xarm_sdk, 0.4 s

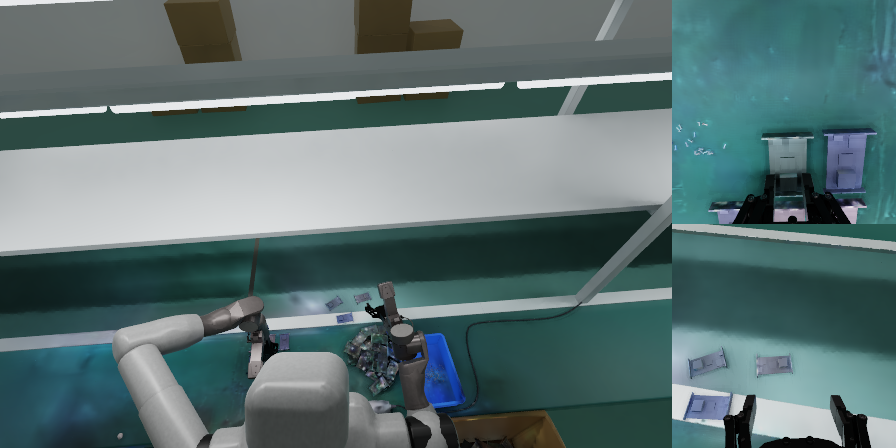R 471 -230 129, 81 13 -57, 16 -99 0, 70. L 356 184 16, -12 0 -99, 0 100 0, 25. Camera -121 -63 1201, 68 -3 -73, -7 -100 -3
right.set_servo_cartesian([471.1, -230.2, 129.0, 179.6, -55.1, 9.5])
right.set_gripper_position(850)
left.set_servo_cartesian([356.4, 183.9, 16.0, 179.8, -6.8, 179.9])
left.set_gripper_position(297)

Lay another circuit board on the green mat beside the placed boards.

left.set_servo_cartesian([361.1, 177.2, 44.7, 180.2, -7.3, 182.8])
left.set_gripper_position(302)
